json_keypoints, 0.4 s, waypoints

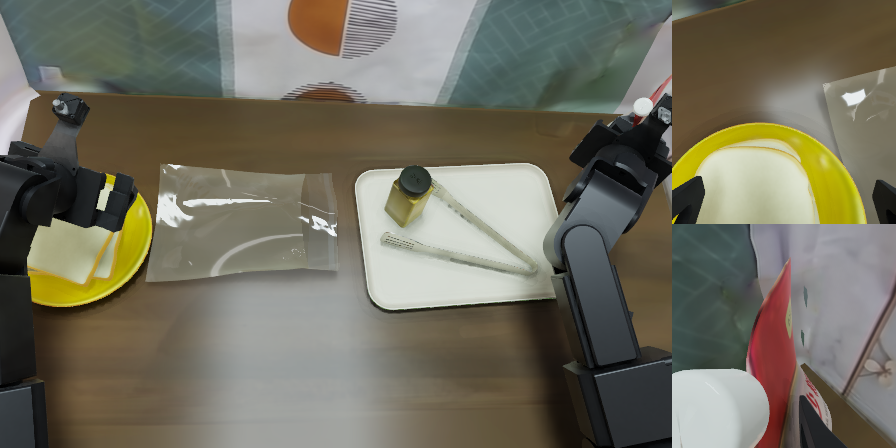R 552 -341 178, 79 -58 -21, -59 -80 -1, 19. L 502 357 105, 53 -18 -83, -34 -94 -1, 99. Camera 138 115 760, 42 -9 -90, -4 -100 8
{"right": {"points": [457.6, -271.8, 203.0, 563.7, -325.8, 178.2, 540.8, -356.9, 177.8]}, "left": {"points": [438.5, 378.9, 203.7, 482.4, 300.6, 104.2, 522.4, 413.0, 105.0]}}

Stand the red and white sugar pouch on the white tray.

{"right": {"points": [456.3, -271.3, 209.0, 557.1, -333.4, 187.3, 545.2, -349.5, 187.0]}, "left": {"points": [439.3, 378.8, 204.0, 483.2, 300.2, 104.5, 523.4, 413.3, 105.3]}}
